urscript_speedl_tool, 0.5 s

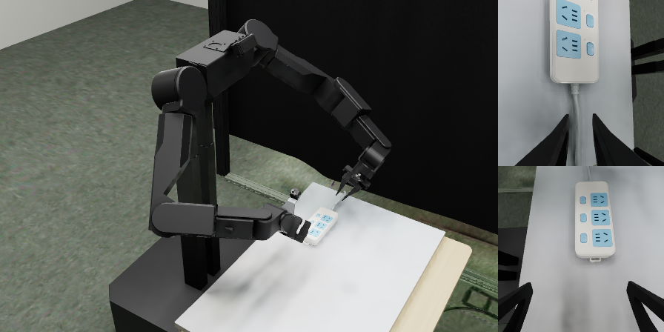R 132 1116 1294, 37 74 57, 83 2 -56, 98. L 316 1139 1487, -58 80 -17, -75 -43 51, 23. Base. Camera 1209, 0 56 83, 100 0 0

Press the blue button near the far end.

speedl(in_tool([0.000, -0.001, -0.005, 0.00, 0.00, 0.00]), a=5) # right
rq_move(0) # right
speedl(in_tool([-0.003, 0.006, -0.034, 0.00, -0.01, 0.01]), a=5) # left
rq_move(192) # left
set_base([0.000, 0.000, 0.000])
